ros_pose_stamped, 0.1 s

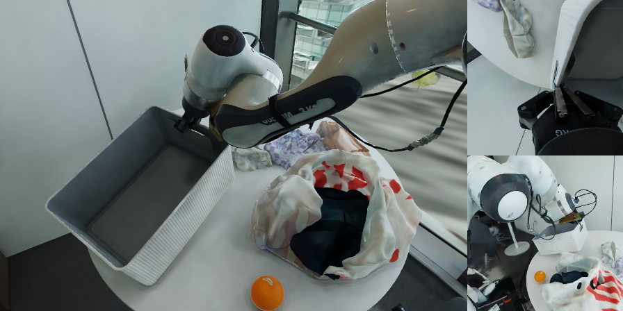R 756 214 240, 55 11 -83, -55 80 -26, 4. Camera 77 340 706, 72 -27 -64, -35 -94 0
pose: {position: {x: 0.7562, y: 0.2144, z: 0.2396}, orientation: {x: -0.317, y: 0.902, z: -0.042, w: 0.290}}
gripper: {position: 0.0044}

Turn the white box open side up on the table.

pose: {position: {x: 0.7832, y: 0.1948, z: 0.1820}, orientation: {x: -0.291, y: 0.913, z: 0.069, w: 0.278}}
gripper: {position: 0.0002}
